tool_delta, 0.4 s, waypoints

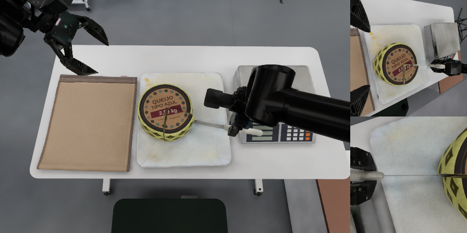R 211 786 267, -3 100 1, 27 0 96, 16. L -191 565 395, 63 76 -13, -20 0 -98, 94. Camera 866, 1 93 37, 100 -1 0

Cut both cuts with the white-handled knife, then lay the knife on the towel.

R499500513500500500484 L500500500500500500501
